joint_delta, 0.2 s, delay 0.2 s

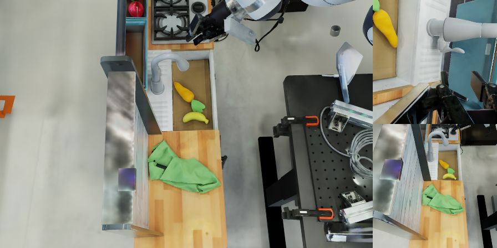R joints -30 56 -12 -89 92 136 -34, 630 -396 180, 69 21 -69, 68 14 72, 32. Camera 643 230 1148, 0 -33 -94, -100 -1 0

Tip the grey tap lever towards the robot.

R504517494515472502539500
